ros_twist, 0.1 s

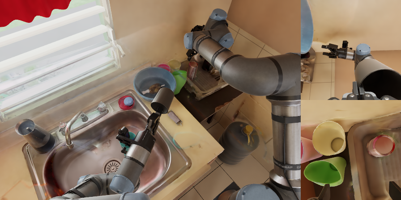R 702 -710 223, 17 11 -98, -17 -98 -14, 88. L 437 -242 401, 50 -86 5, -2 4 100, 5. Camera 128 18 1050, 47 -33 -82, -57 -82 0

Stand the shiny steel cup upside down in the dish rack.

right_twist: {linear: {x: -0.132, y: 0.200, z: 0.157}, angular: {x: 0.38, y: 0.67, z: -0.37}}
right_gripper: {position: 0.087}
left_twist: {linear: {x: 0.000, y: 0.000, z: 0.000}, angular: {x: 0.00, y: 0.00, z: 0.00}}
left_gripper: {position: 0.000}
